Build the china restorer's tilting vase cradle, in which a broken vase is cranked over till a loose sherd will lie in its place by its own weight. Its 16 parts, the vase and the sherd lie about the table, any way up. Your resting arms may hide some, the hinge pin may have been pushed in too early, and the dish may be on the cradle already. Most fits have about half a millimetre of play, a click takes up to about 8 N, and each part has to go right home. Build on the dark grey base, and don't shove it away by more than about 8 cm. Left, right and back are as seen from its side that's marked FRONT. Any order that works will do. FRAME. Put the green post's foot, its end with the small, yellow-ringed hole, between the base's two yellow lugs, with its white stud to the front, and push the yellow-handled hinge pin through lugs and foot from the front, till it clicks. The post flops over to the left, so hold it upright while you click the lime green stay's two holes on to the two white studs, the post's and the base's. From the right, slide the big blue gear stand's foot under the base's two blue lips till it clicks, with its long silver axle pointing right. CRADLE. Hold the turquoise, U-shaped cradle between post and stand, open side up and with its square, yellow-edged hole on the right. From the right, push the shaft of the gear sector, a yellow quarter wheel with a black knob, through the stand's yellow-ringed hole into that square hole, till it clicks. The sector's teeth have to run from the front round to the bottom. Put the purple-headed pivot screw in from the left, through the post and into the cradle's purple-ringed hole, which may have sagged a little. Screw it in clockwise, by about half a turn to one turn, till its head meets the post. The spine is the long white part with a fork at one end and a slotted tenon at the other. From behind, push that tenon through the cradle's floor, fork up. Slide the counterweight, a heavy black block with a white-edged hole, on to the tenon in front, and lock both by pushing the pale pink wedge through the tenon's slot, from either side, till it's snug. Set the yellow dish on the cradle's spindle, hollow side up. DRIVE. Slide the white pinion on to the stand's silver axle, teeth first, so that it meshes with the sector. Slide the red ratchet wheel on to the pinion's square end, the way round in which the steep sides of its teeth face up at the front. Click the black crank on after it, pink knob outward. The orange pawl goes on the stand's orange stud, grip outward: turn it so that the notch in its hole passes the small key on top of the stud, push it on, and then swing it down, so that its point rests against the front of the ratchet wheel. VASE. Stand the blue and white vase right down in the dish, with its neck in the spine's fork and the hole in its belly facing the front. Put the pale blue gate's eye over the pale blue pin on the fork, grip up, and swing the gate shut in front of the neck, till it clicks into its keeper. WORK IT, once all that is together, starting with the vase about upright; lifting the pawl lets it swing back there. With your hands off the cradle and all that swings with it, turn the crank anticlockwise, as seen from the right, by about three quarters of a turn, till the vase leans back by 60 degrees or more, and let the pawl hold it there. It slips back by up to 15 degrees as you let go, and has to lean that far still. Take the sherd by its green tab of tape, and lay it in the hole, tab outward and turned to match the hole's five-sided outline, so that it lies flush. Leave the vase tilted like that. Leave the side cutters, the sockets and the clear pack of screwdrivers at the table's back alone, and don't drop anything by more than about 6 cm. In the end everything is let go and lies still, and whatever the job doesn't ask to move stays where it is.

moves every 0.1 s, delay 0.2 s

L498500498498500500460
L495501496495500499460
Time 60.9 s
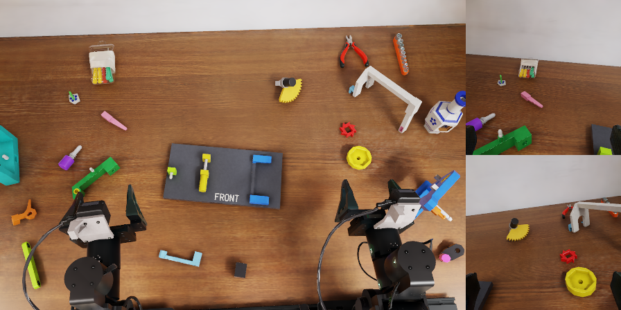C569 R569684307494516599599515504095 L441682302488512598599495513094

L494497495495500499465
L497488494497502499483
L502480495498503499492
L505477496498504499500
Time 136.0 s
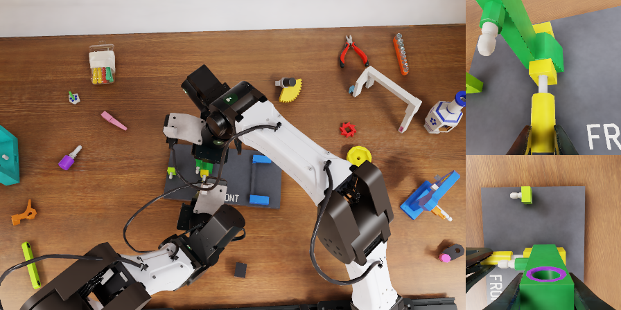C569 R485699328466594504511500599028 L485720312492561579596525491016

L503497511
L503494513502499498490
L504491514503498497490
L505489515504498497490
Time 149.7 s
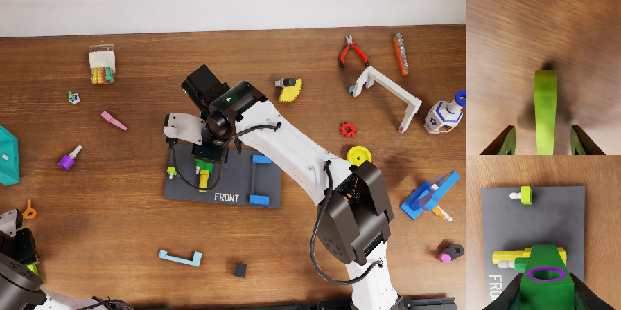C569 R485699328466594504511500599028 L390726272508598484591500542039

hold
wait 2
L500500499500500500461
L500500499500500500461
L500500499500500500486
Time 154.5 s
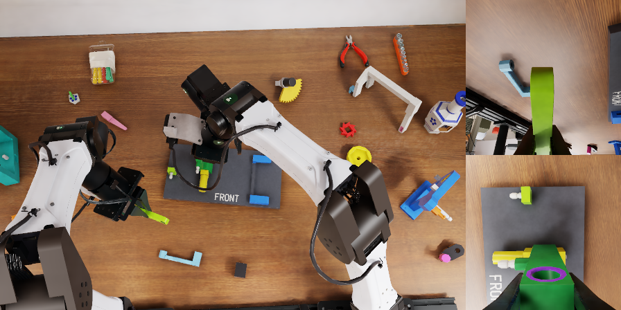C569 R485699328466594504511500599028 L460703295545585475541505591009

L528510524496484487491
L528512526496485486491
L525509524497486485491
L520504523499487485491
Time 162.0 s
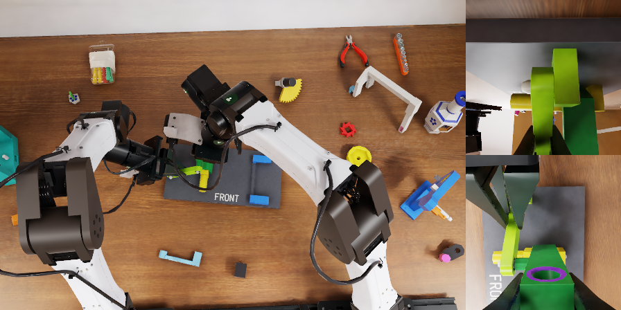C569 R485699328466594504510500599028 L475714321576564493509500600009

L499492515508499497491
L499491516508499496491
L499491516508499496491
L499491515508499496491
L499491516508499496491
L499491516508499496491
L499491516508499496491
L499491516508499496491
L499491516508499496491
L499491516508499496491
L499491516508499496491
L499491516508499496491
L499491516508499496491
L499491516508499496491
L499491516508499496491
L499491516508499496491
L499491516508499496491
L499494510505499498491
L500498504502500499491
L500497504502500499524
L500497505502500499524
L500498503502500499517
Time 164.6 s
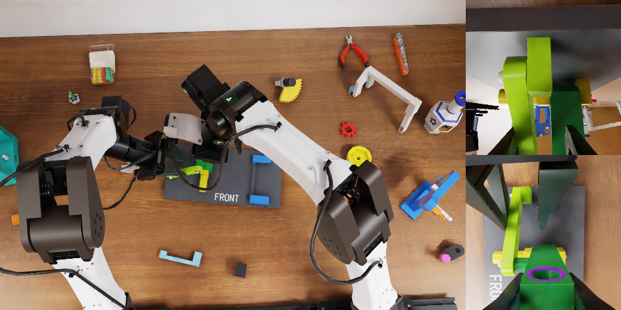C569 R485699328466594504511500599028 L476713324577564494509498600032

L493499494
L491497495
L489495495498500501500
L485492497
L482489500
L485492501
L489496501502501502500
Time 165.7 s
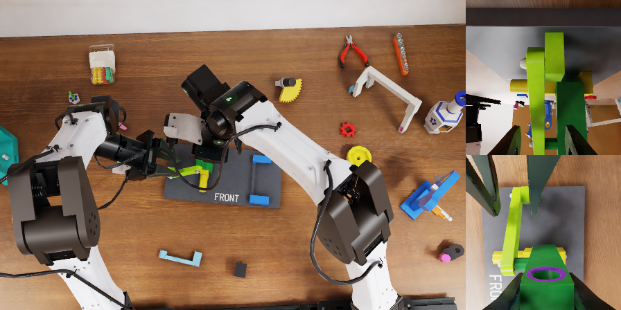C569 R485699328466594504511500599028 L472710323578563493509500600032

L495500500
L496500500
L498500499
hold
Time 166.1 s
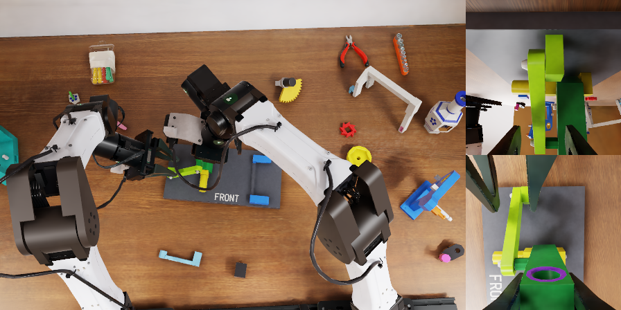C569 R485699328466594504511500599028 L471710323577564493509500600032

hold
hold
hold
R500500500500500500524
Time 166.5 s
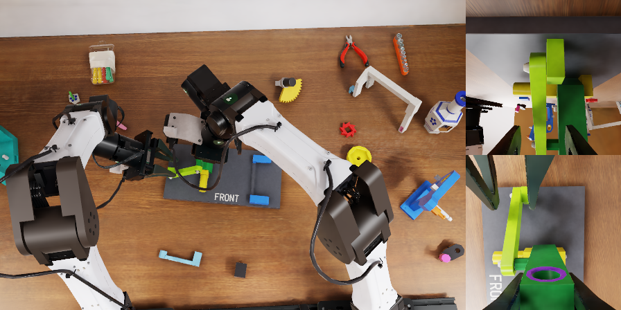C569 R485699328466594504511500599028 L470710322576564492510500600032

R500500500500500500524
R500499500500499500516
R499494499
R498492499
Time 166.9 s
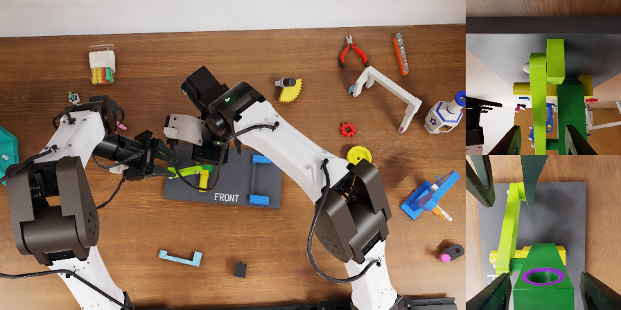C569 R486701328468595503511500599050 L470710322576564492510500600032

R498492499
R500489499
R501486499
R501483499
R501479500502499503500
R501472502503500504500
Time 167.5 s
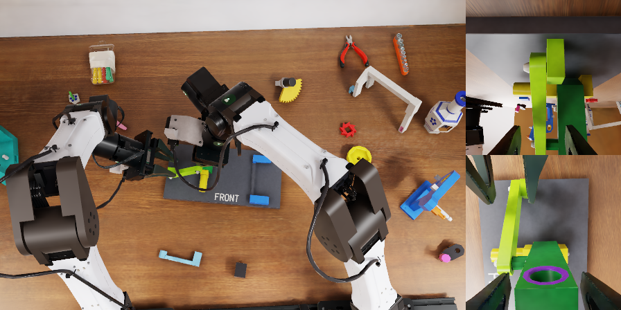C569 R486702328469595502511501599051 L470710322576564492510500600032

R503466502503500504500
R501465504504500505500
R497466506505499506500
R496470505505499506500
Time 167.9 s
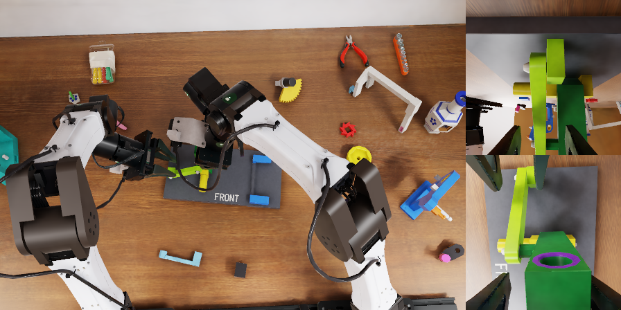C569 R488701326472596499512504599051 L470710322576564492510500600032

R496473504505499506500
R496475503505499505500
R496475503505499505500
R496478503504499505500
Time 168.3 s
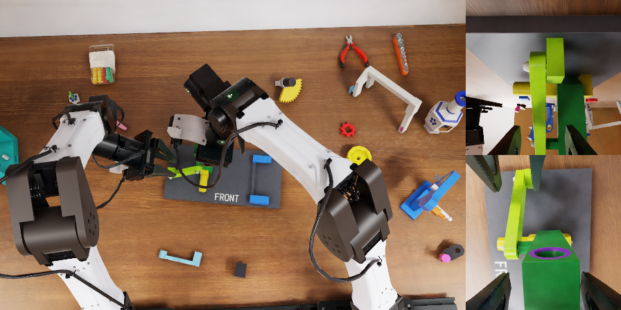C569 R489699327471596500512503599051 L470710322576564493510500600032

R497485502502499503500
R499494501
hold
R500504500
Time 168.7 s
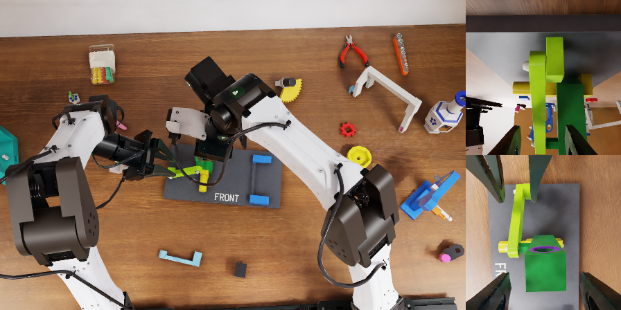C569 R487693328467594504511500599051 L470710322576564493510500600032

R500504500
R500504500
R500503500
R500503500
R500504500
R500504500
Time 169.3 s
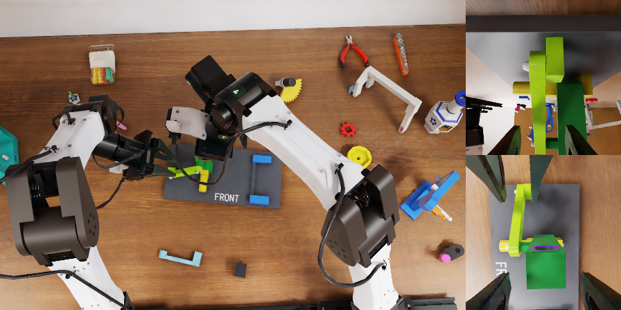C569 R487692328467594504511500599051 L470710322576564493510500600032

R500504500
R500504500
R514495506499506499500
R529486512498511499500
R539485518498516498500
R541482522499519499500
R534481517501517500500
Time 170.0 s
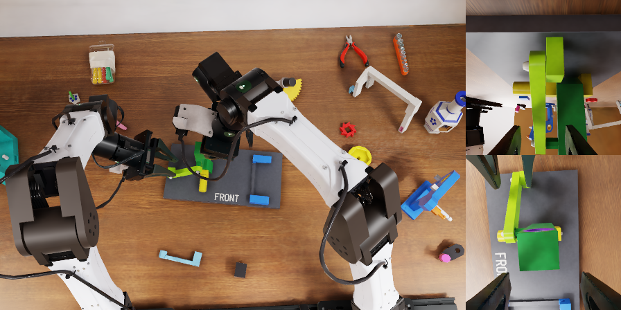C569 R493692329469595502516503599051 L470710322576564493510500600032

R534480515501518500491
R538481514501519499491
R536485511501518498495
R539488510500519498500
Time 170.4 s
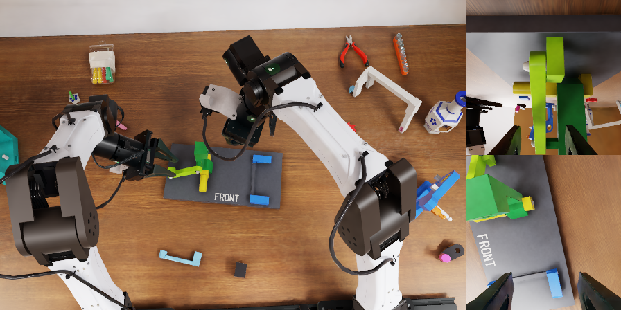C569 R505690336471596504534506594045 L470710322576564493510500600032

R542491507499520497500
R539493503498518497500
R541495502497519497500
R543496500497520497500
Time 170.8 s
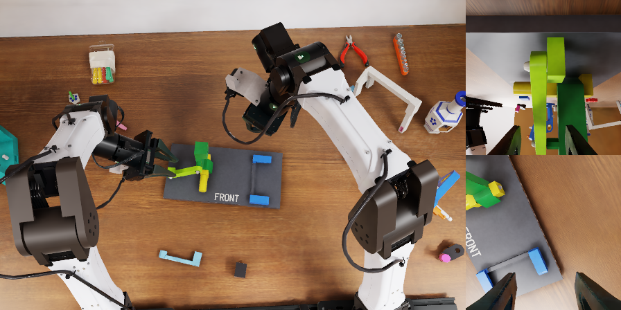C569 R516687341473596509551506586043 L470710322576564493510500600032

R538497499497518497500
R541496498497519496500
R543496496497520496500
R538496495497518497500
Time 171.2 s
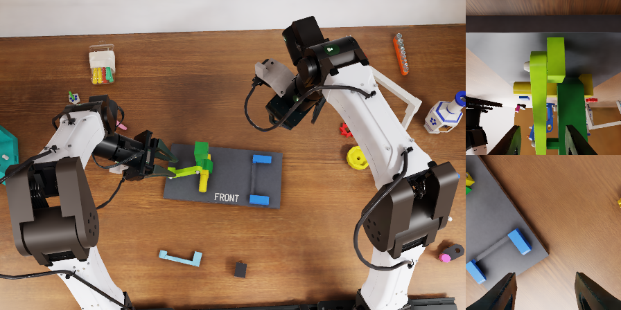C569 R528687344476597511566508574043 L470710322576564493510500600032

R540496494497519497500
R542497493497520497500
R536498492497518497500
R539497491497519496500
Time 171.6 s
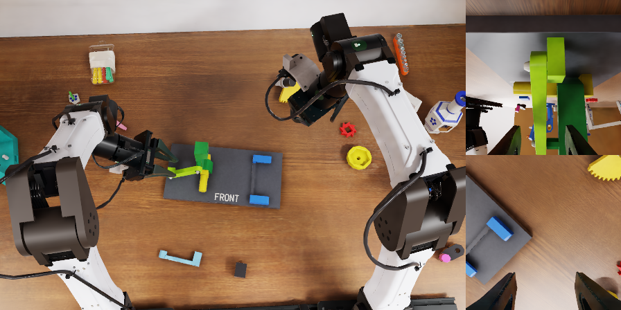C569 R540686345480597511579509560043 L470710322576564493510500600032

R541497489497520496500
R535497489497517497500
R538497487497519497500
R540498485497521497500
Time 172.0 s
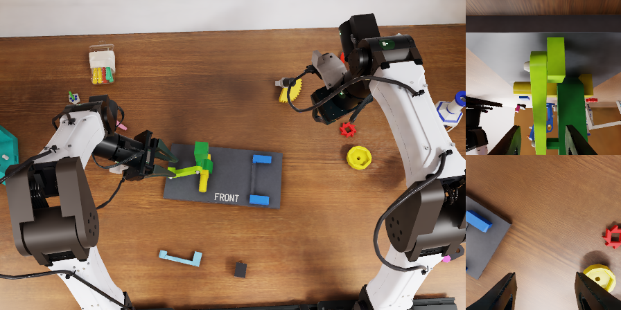C569 R552686345483598512589510544043 L470710322576564493510500600032

R533498486497518496500
R536498484497519496500
R538498482496520496500
R531498483496517497500
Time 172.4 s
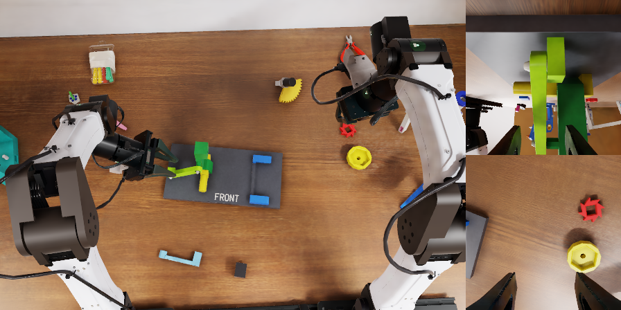C569 R564685343487598512596510526043 L470710322576564493510500600032

R535498482497519497500
R536499479497521497500
R529499481497517497500
R532498479497519496500
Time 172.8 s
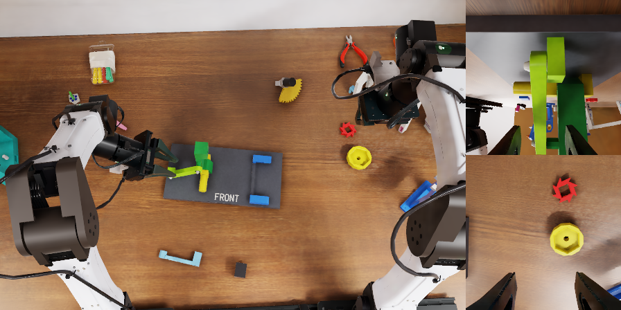C569 R574685340490599511599510507043 L470710322576564493510500600032

R534499476496521497500
R527500478496517497500
R530499476496519497500
R531500472495521497500
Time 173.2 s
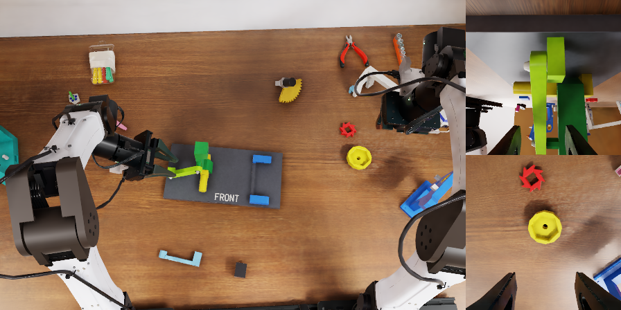C569 R585685336492599510599509488043 L470710322576564493510500600032

R524500476496517497500
R527500474496519497500
R528501470496521497500
R521501475496516497500
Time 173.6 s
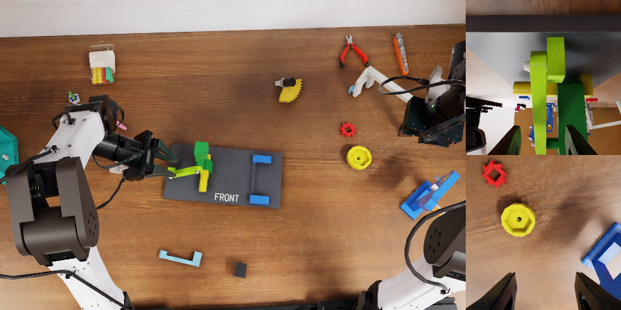C569 R594684331495600508595508469043 L470710322576564493510500600032

R523500472496519497500
R525501468495521497500
R519501472496517497500
R519501472496517497500
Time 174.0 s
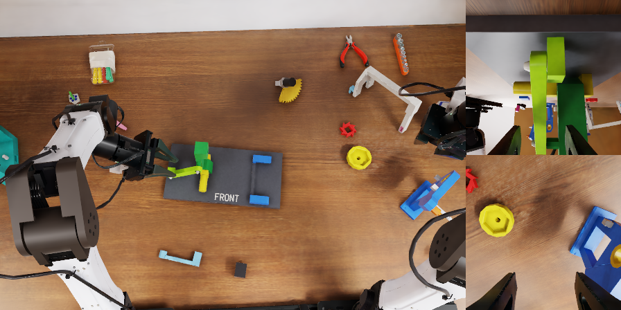C569 R602685325496600506588506452043 L470710322576564493510500600032

R517502473496516497500
R516503472496516497500
R511502477496512498500
R507505480496510498500
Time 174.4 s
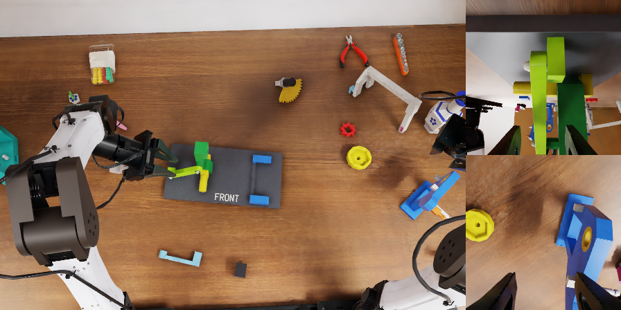C569 R609685319498600504578505437043 L470710322576564493510500600032

R506508482496508498500
R505509482496508497500
R506508484497507497500
R506506487498506496500
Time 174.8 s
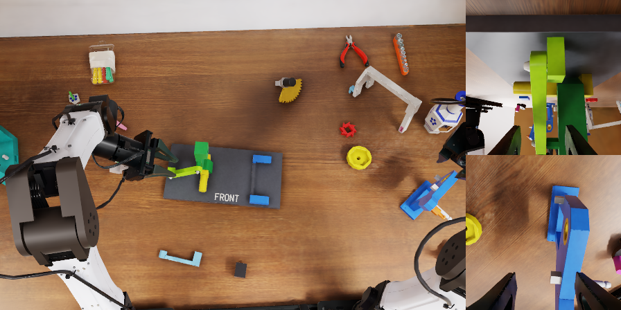C569 R611687315497600502571503430042 L470710322576564493510500600032

R506506487499506496500
R505506487499506497500
R505506487498506497500
R504504489498504497500
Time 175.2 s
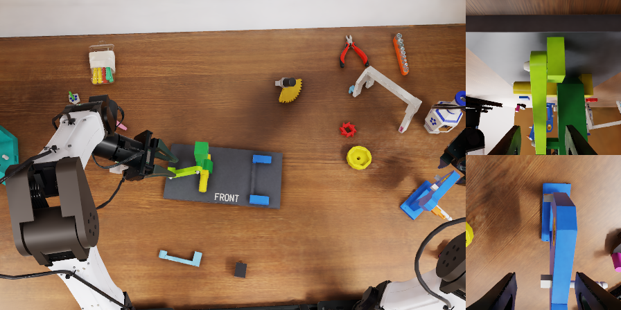C569 R613689312498600501568502427042 L470710322576564493510500600032

R502503491499503497500
R502502492499502497500
R502502492499502497500
R502501493499502497500
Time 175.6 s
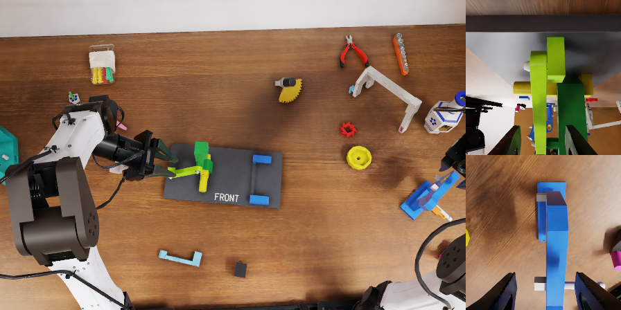C569 R614690311497600500566502425042 L470710322576564493510500600032

R501501493499501497500
R501500494499501497500
R501500496
R501501498
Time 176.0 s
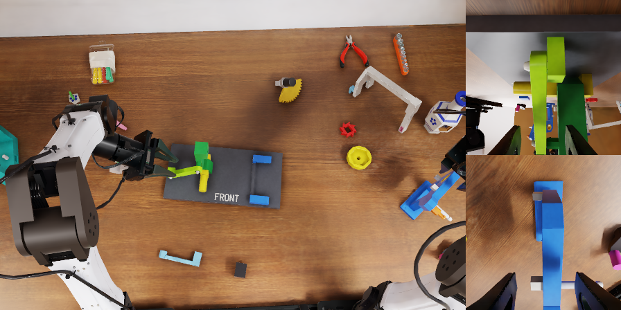C569 R614690310499600500565501424042 L470710322576564493510500600032

hold
hold
hold
hold
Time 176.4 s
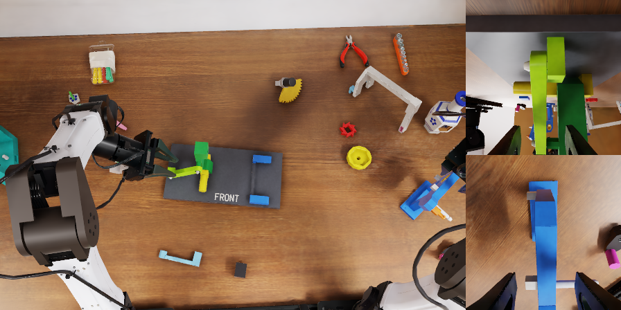C569 R614690309501600499565499424042 L470710322576564493510500600032

R500506500
R500512500
R500514499
R499513499
R500512499
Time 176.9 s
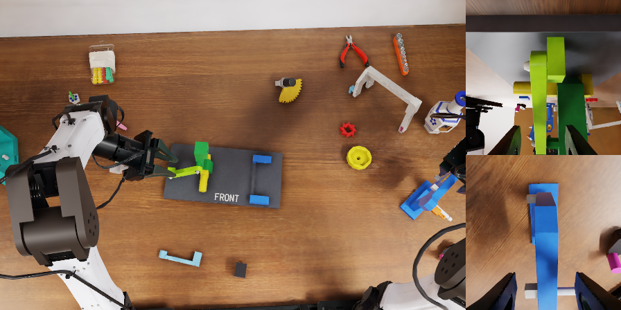C569 R614692310501600500565499424042 L470710322576564493510500600032

R500511499
R500510499
R500510499
R500510499
